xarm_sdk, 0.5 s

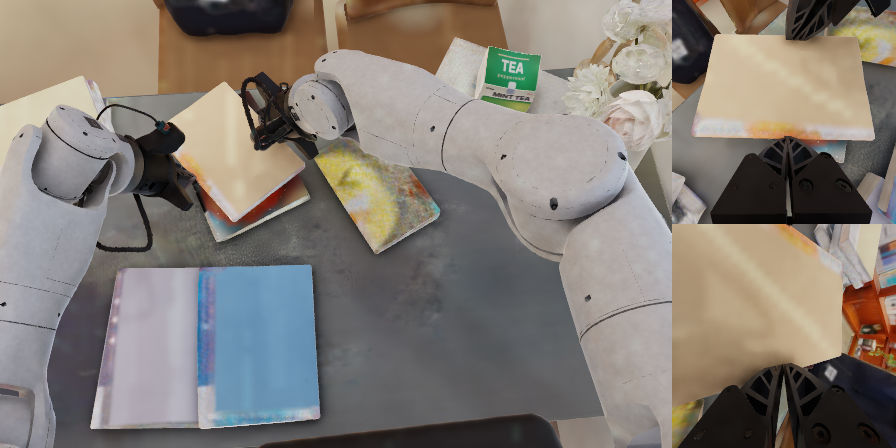R 575 94 71, 34 47 -82, 67 49 56, 0. L 483 223 72, 27 -34 -90, -78 -63 0, 0. Camera 96 25 881, 34 -3 -94, -9 -100 0
right.set_servo_cartesian([574.7, 94.1, 70.9, 145.9, -8.4, 132.0])
right.set_gripper_position(0)
left.set_servo_cartesian([482.9, 222.6, 72.1, 179.8, -26.0, -51.1])
left.set_gripper_position(0)

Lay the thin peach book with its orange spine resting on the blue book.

right.set_servo_cartesian([563.1, 110.2, 82.7, 146.0, -10.1, 133.6])
left.set_servo_cartesian([486.0, 211.3, 87.4, 180.2, -27.6, -52.3])
